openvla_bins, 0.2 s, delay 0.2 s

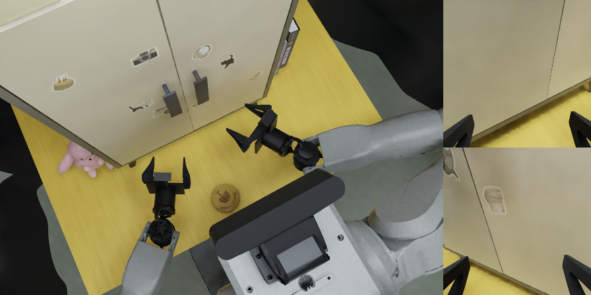R 49 -79 1043, -82 -50 29, 57 -77 29, 87. L -154 40 1101, 2 -89 46, 100 3 1, 87. Camera 1351, 0 -22 -98

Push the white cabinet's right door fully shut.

done
